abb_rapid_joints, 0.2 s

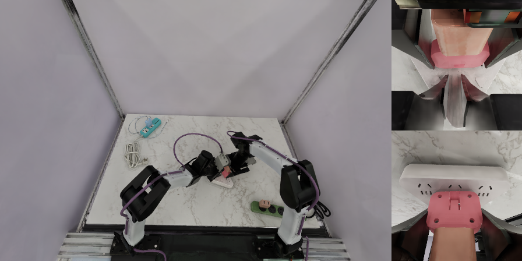R joints 21 115 87 -61 -10 89, 329 -102 70, -6 19 -98, -92 -39 -2, 65. L joints -43 112 60 16 21 15, 323 -67 59, 31 -78 -54, -93 -37 0, 16. Camera -41 72 876, 62 -1 -79, 2 -100 3
T_ROB_R: MoveAbsJ [20.7,115.5,86.7,-60.6,-10.4,88.9], vmax, fine, tool0;
T_ROB_R: g_MoveTo 64.7;
T_ROB_L: MoveAbsJ [-42.8,111.8,60.2,16.1,21.0,14.9], vmax, fine, tool0;
T_ROB_L: g_MoveTo 16.3;

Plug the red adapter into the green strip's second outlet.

T_ROB_R: MoveAbsJ [20.2,114.5,88.9,-63.8,-10.5,88.6], vmax, fine, tool0;
T_ROB_R: g_MoveTo 24.1;
T_ROB_L: MoveAbsJ [-42.7,112.3,59.9,14.0,21.0,15.0], vmax, fine, tool0;
